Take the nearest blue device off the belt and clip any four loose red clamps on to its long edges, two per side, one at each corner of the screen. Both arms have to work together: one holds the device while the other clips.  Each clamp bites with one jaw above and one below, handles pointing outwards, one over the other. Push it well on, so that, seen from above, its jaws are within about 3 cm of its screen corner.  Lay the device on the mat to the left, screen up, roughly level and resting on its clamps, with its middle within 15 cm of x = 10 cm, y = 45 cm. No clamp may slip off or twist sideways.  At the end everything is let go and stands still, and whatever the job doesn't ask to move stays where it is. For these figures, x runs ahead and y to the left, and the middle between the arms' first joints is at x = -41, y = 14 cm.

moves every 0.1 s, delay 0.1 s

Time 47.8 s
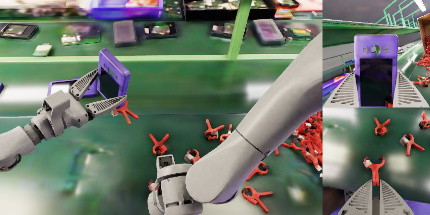C548 R502688336493594533598500520017e577559324 L465640404569500572569529434109e380588288

R494461533506487503490
R495460535507487504490
R495460536507487504490
R495461535506487503490
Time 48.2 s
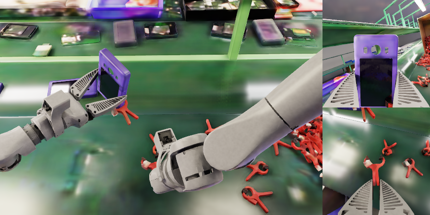C548 R499674348481590538592503539017e586547317 L465640404569500572569529434109e380588288

R495460535506487503490
R496460535506487503490
R496460534507488503490
R496460534507488503490
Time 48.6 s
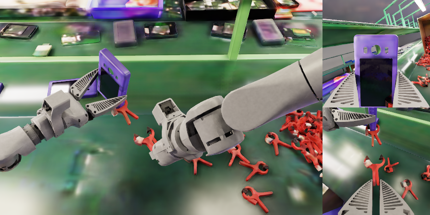C548 R496659360470586541583503556017e593539309 L465640404569500572569529434109e380588288

R495461533506487504490e515495486
R495463532505488503490e512498489
R495464531505489503490
R492469525503493502490
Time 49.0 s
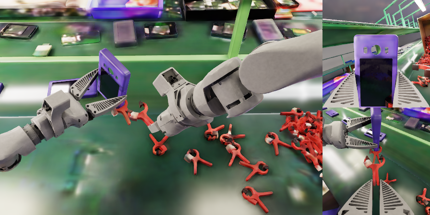C548 R494645373458581540571501570017e597537305 L465640404569500572569529434109e380588288

R490475519502497501490
R492486509
R496495502
R497499498
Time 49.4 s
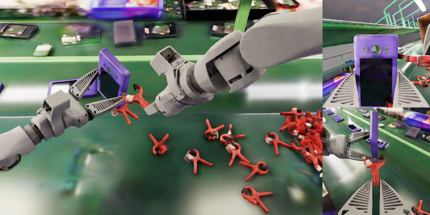C548 R492639378457580541569500572017e596536305 L465640404569500572569529434109e380588288

R497499499
R497499499
R498498499
hold
hold
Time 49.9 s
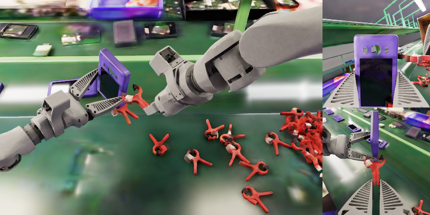C548 R492638377457580541569501572017e596535305 L465640404569500572569529434109e380588288

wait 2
R496500500498504501490
R493499501497508502490
R492498507499506501490
R491499510
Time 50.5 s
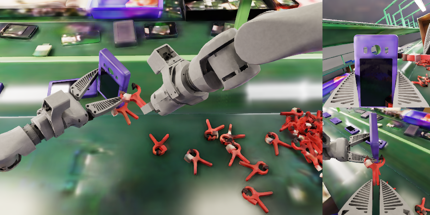C548 R490637377458581541573504568017e594535306 L465640404569500572569529434109e380588288

R491498511
R492499510
R493500508
R493501507
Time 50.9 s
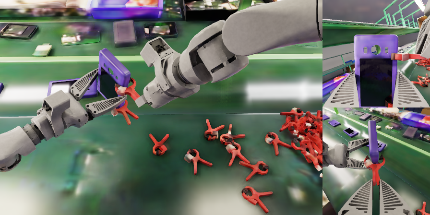C548 R485635382458580543574503567017e590534308 L465640404569500572569529434109e380588288

R494501505
R495501504
R496501503499500500509
R497501502 L502499498
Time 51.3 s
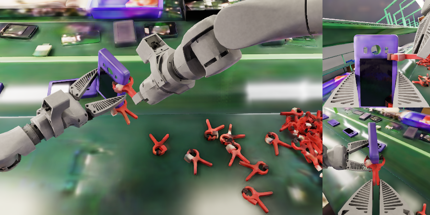C548 R484635383459581542574503567017e588534309 L464640405569500573570529434109e380588288

R498501501500500501514 L503499498
R498500501500500501505 L503498498
R499500501501500501507 L503499498
L502499498
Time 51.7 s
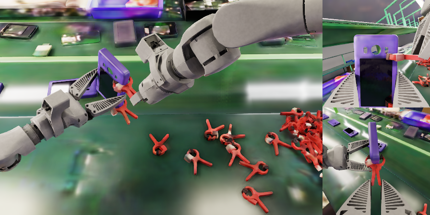C548 R484635383458581541574504567028e587534310 L464640405569500573570529434109e380588288

R499500501500500500509 L502499498
R501501502500500500506 L502500498
R501501501500500500518 L501500499
R501501500500500500515
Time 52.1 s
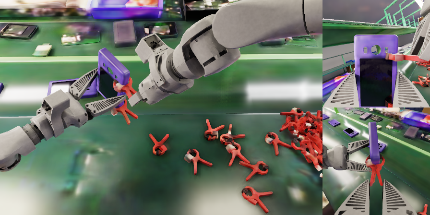C548 R483635384458581542574504567042e588534309 L465640404569500572569529433109e380588288

R508494492500500500530
R516488485500500500524
R524480479500501500529
R528476476501501499518
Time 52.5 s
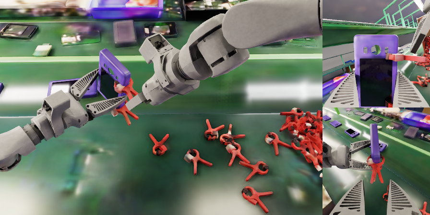C548 R488632378457581541574505567078e592533305 L465640404570500572569529433109e380588288

R518483485501500499510
R508492495
R504499499
R503501498
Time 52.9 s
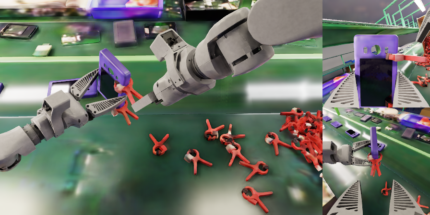C548 R492627375458580542574504567086e597531300 L465640404570500572569529433109e380588288

R502501498
R502501499
R502501499
hold
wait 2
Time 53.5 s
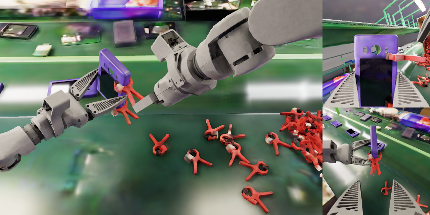C548 R493627375458581542574504567086e597532301 L465640404569500572569529433109e380588288

R510520502496502499500e499505506
R537571504489508494500e494518520
R570628499482514487500e489535535
R549594495487509490500e491527526
R556599482486508488500e489532527
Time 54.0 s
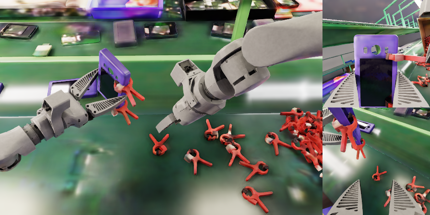C548 R512661375474591532583505556086e595540308 L465640404569500572569529434109e380588288

R573611474485509485500e488537528
R567598470487508486500e490535523
R526544484494503494500e495518511
R504512496
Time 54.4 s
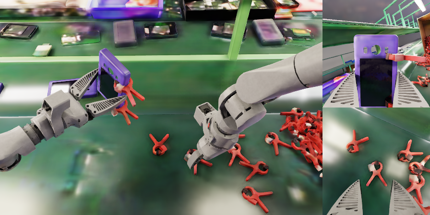C548 R534692367491598519588499548086e592549315 L465640404569500572569529434109e380588288

R500502500
R499502499
R499502499
hold
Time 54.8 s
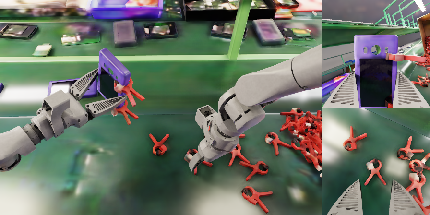C548 R534693367491598519588499548086e591550316 L465640404569500572569529434109e380588288

hold
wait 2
L500500500516500516490
L500500500532500532490
L499498501540500539490
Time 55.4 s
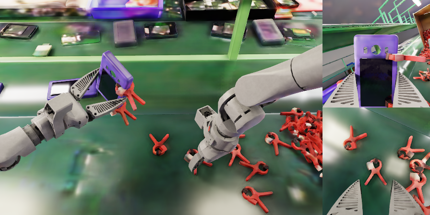C548 R534693367491598519588499548086e591550316 L466640403570500572560553441109e380587288

L498498503542499541490
L496498503544499543490
L497495503545499544490
L497494503546499543490
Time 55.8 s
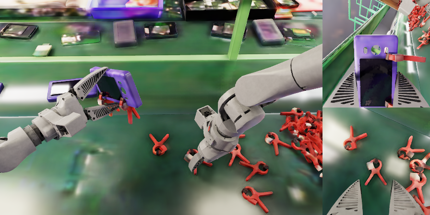C548 R534693367491598519588499548086e591550316 L466643403570501571516597482109e379585286

L497492504545499542490
L497493504542499540490e496505490
L497494503540499538490e497508492
L496507499537498537490
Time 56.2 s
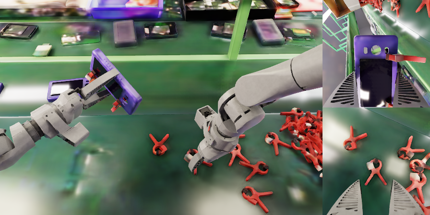C548 R534693367491598519588499548086e591550316 L465639405571499570465587536109e378585284

L497504499538499537490
L498498501539499537490
L497498503539499537490
L497497503539499536490
